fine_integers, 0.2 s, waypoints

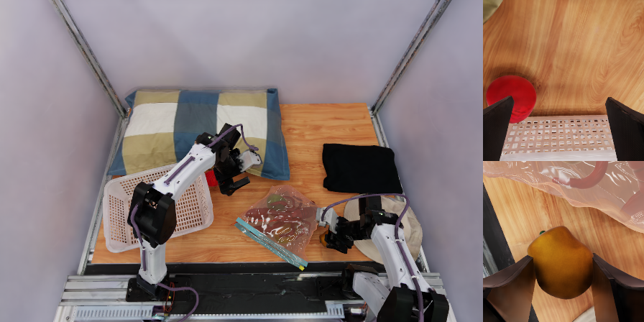R 151 -259 51, 15 58 -80, 96 -29 -4, 51. L 337 84 106, 3 -32 -95, -96 -29 6, 89. Camera -87 32 985, 50 0 -87, -1 -100 -1
15059,-25905,5091,-21455,-15657,-6730,5127,33730,8443,10555,23210,-17112,3182,8943

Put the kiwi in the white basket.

14053,-26899,12091,-21295,-15775,-6597,2487,29245,10970,15055,22369,-13203,4295,8962
